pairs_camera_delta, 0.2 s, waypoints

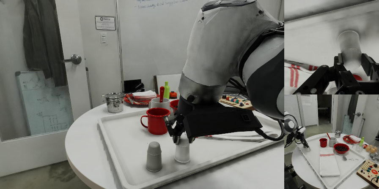R 116 125 453, -4 78 62, -99 7 -14, 34. Camera 310, -3 -97 -26

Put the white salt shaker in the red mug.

position x=+1 y=-37 z=-6 rotation rx=-0.9 ry=+0.9 rz=-1.1 grip=-34
